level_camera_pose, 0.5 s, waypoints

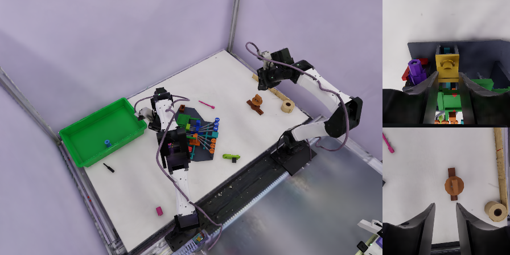R 337 846 805, -31 76 58, 88 -1 48, 32. L -122 963 615, -24 97 6, 21 -1 98, 31. Camera 1055, 0 83 55, 100 0 0
R584712451469576558588499548032 L469741404476597506521499598031

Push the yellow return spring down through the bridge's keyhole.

R584712451469576558587499548031 L470745402473596502520504598000
